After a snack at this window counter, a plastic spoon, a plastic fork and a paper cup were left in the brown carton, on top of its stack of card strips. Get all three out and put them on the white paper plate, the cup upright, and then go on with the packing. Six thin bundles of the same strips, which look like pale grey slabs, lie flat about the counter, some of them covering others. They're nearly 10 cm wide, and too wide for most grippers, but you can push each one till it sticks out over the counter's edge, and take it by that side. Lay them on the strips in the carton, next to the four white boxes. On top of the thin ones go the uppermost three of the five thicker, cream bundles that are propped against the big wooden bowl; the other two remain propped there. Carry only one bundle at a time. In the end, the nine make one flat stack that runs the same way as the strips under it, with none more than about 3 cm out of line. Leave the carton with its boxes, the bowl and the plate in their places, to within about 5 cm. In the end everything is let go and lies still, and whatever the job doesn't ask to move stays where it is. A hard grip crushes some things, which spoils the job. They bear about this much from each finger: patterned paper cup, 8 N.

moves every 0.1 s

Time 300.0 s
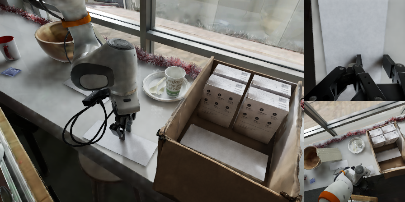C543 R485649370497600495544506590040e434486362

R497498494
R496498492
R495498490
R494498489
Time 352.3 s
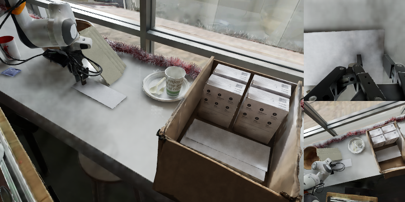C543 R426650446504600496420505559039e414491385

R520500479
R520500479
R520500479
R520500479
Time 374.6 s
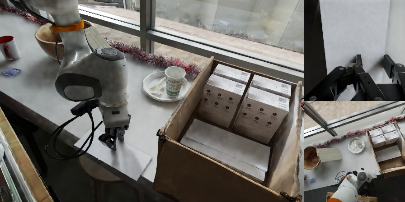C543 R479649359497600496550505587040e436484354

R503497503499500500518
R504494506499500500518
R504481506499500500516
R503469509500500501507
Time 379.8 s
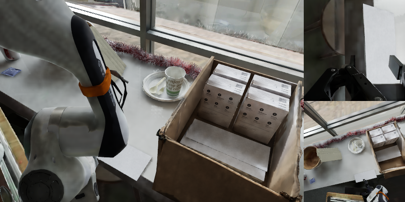C543 R464645346500574567542439568058e441483327

R521504496505505485500e509509484
R518504496504504487500e508508486
R516504496503504490500e507507489
R512505497501503493500e506506492
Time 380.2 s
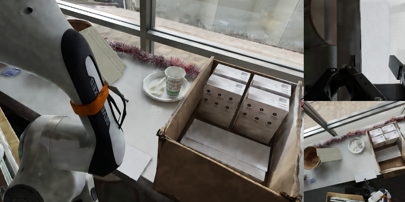C543 R468644345510570570537432563058e442484324

R509506498500502495500e506506494
R506506499500501497500
R505506499
R504506498
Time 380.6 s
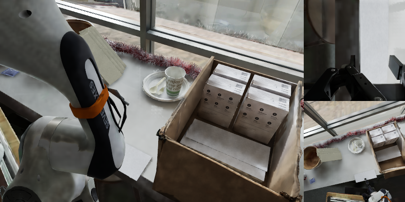C543 R469644345512570571535431563058e442484323

R504506497
R503505497
R502504498
R501503499
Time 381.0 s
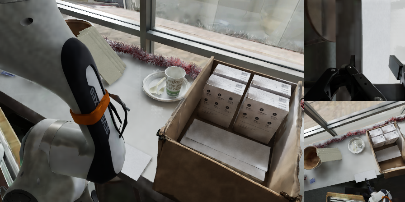C543 R470645345514569571535430562058e443485322

hold
hold
hold
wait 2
R502505503
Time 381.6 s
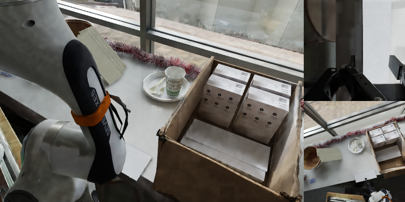C543 R470646345514569571535430562058e444486322

R504511508
R506517511
R506521513
R505521511
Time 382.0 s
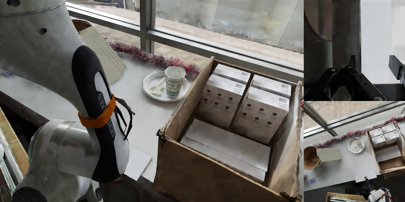C543 R472648348515568571535429561058e446488323

R504519509
R502514505
R501510501
R501504501
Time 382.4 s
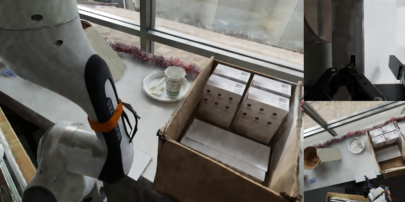C543 R473652350514568572535429561058e449491324

R502500502
R502498504
R502496505
R502491505
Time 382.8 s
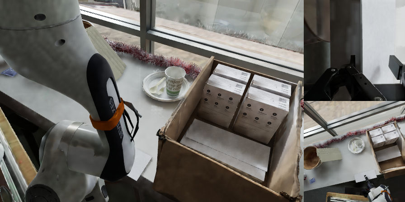C543 R474652352514568572535429561058e449491324

R502487504
R502481503
R501477502497501501500
R499472504497501501500
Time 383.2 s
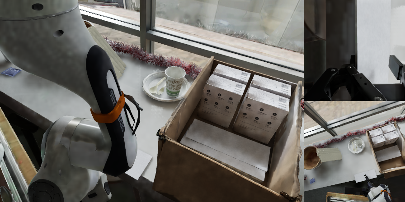C543 R475649352515569571534429562058e447489325

R498468506
R498465508
R498464510
R498465512
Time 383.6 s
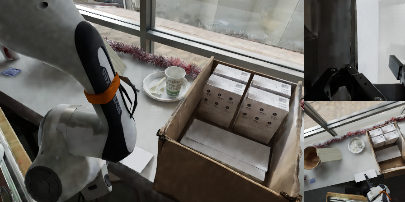C543 R477643354516569570534429562058e442484326

R499466514
R496474510499499503500
R494481507499499503500
R492488503499499503500
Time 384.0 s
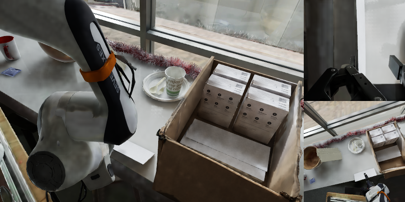C543 R479637357516569571534429561058e437480328

R491492501499499503500
R491493500499499503500
R491493500499499502500
R494493500
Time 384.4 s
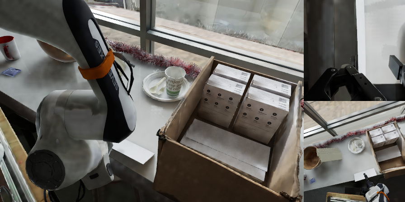C543 R477636357515569571535430562058e436479328

R496494500
R498496500
R499498500
hold
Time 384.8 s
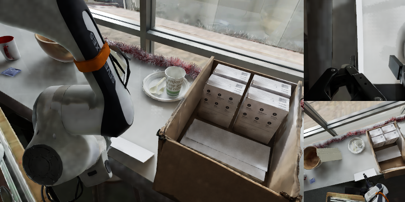C543 R477635357514570570535430562058e434478328

hold
R501502499
R501502499
R501502500
R501502500
R501502500
R501502500
R501502500
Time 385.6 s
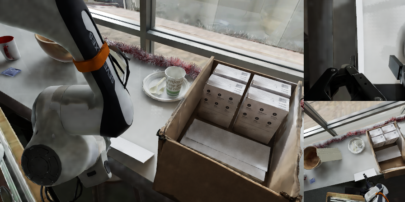C543 R476635357514570570535430562058e434477328

R501501501500500500460
R501500501500500500460
R502500502500500500460
R502499502500500500460
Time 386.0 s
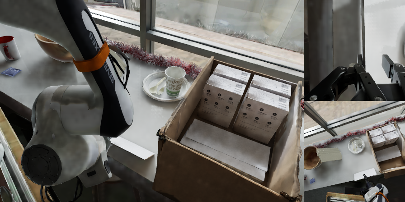C543 R476635357514570570535430562033e434477328

R502498502500500500463
R502498502500500500472
R502498501500500500481
R503498501500500500490
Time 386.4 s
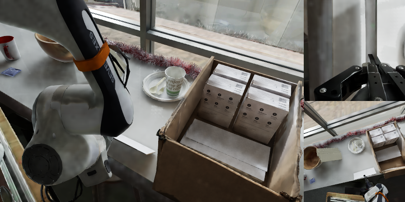C543 R476635357514570570535430563003e434477329

R503498501
R503498501
R502498500
hold
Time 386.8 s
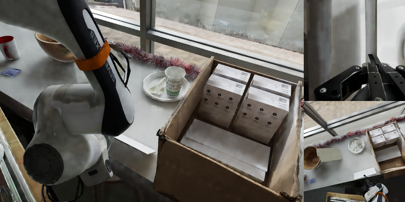C543 R477634357514570570535430563003e434477329

hold
hold
hold
R499477503499500500497
R498454506
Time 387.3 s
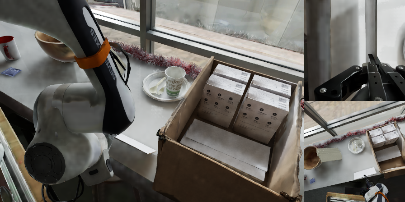C543 R477633358513570570535431563003e431476329

R502436515496501502497
R504425523493501503497
R505422530490501503497
R505423533489501503497
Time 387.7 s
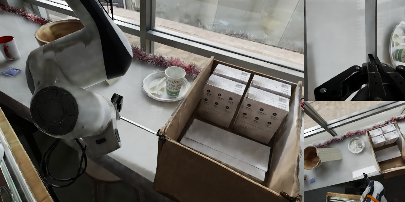C543 R482614364510575565538437567003e412467331

R504426532489501503497
R504430529489502504497
R506434527489502505497
R510437526490502505497
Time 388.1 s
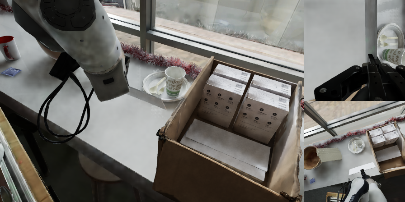C543 R486592373507583555541447574003e391463332

R525443522490502505497
R536449519492501507497
R543467509494500507497
R547484500496500507497
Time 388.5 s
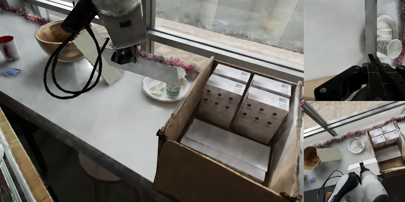C543 R496574379508589546543455578003e386463332

R549499495497499508497
R550509493498499509497
R551513493498498509497
R552515493499498508497
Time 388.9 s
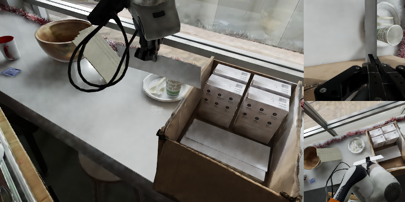C543 R510573375506591541545460580003e398464333

R537514496500498507497
R537513496500498507497
R538512494500498507497
R544511492499498507497
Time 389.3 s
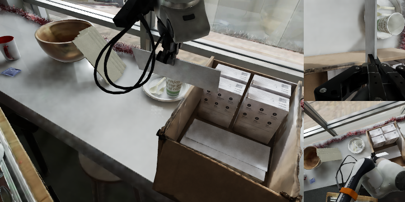C543 R521574374505592539546463581003e409466334

R534511494500498506497
R536513493500498507497
R538514492500498507497
R544513491499498507497
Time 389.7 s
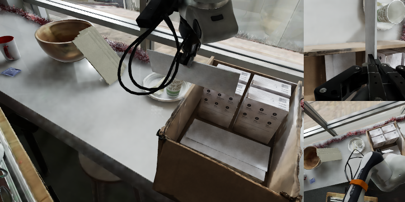C543 R532574371504593537547466581003e419470333

R534513493500498507497
R536514493500498507497
R538515492500497507497
R544515490499497507497
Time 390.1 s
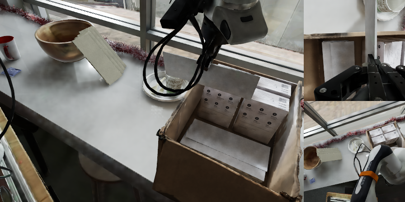C543 R543574369502594535547468582003e428474333

R534515492500498506497
R537517492500498506497
R539517491499498507497
R541516490499498507497
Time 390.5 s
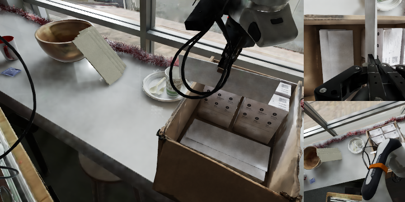C543 R554575366501594533548470583003e438480333

R535516492499498506497
R531517494500498506497
R527518495500497506497
R524517496500497506497
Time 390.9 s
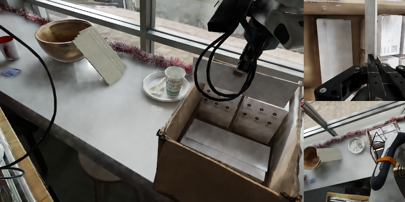C543 R563575364500595532549472583003e446488333

R521516496500498506497
R517516496500498506497
R514516497500498505497
R511516498500497505497
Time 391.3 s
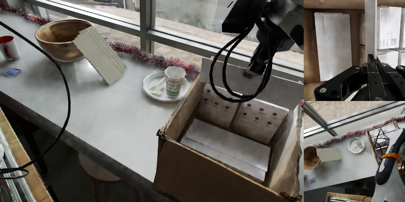C543 R569575363499595531549473583003e451493333

R509516498500497505497
R508517498500497505497
R508517497500498505497
R505517498500498505497
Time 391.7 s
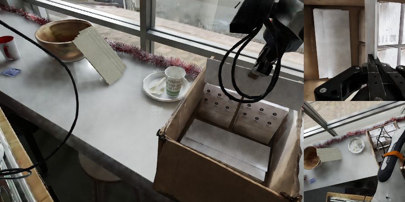C543 R572576362499595531549474583003e453497333

R502517499500498505497
R499516500500497505497
R498516500500497505497
R497515499500497504497
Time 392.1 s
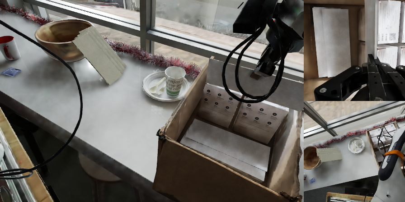C543 R573576362498595530549474583003e455499333

R496516499500498504497
R497514499500498504497
R499510500501498502497
R500504500
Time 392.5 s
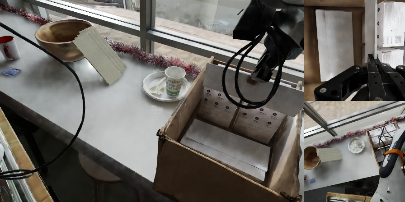C543 R572580362494595530549477584003e457501333

hold
R499497501
R499496501
R498498501
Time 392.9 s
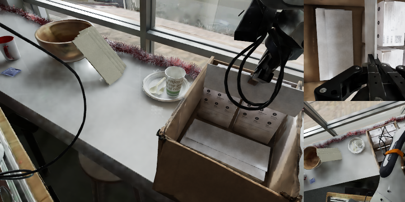C543 R573580362495595530548476584003e457502333

R498499501
R498499501
R498499500
R498500500
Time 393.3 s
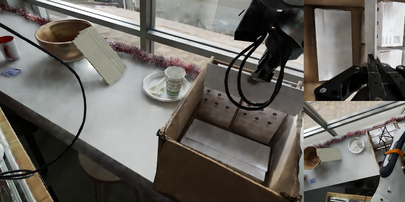C543 R573580362495595531548475584003e457502333

R498500499
R498500499
R498515502
R499529504
R501542506
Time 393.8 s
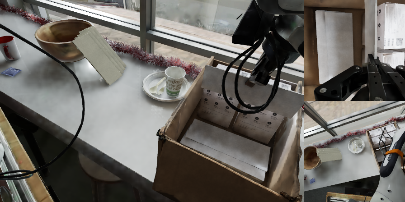C543 R571583362493595531548476584003e457502333

R505539506
R508543507499502498497
R509545508499502497497
R510549508499502497497
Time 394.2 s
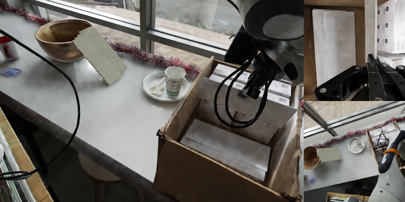C543 R571595364493595531549476584003e459505334

R509540507499501497497
R509541506499501497497
R509543505499501497497
R509534503499501497497
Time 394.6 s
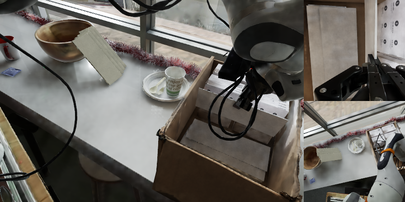C543 R571607365493595531549477584003e461510335

R508533502499501497497
R508531502500501497497
R508528502500501497497
R507525502
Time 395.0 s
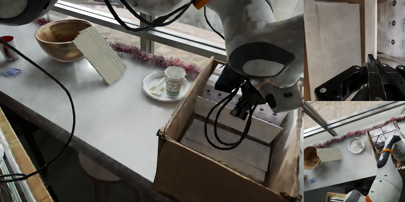C543 R572615365493595531550477584003e462513336

R507521501
R506516501499500497497
R505511498499500497497
R503508496
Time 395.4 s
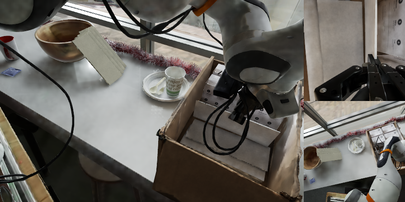C543 R571618365493595531549477584003e463515336

R501507492
R498506489
R497504488
R495502488
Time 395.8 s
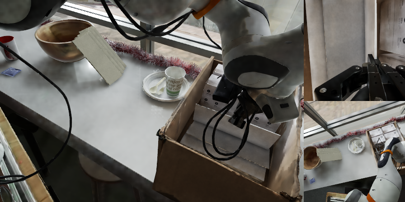C543 R571620362494595530549476584003e463514335

R495500489
R494499490
R495500492
R496500495
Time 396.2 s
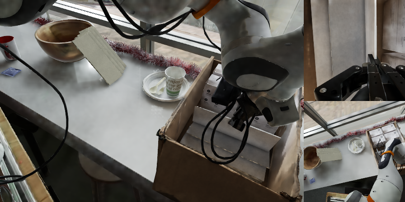C543 R570619360494595531549476584003e462513335

R498498497
R499495499
R499491499
R499488499
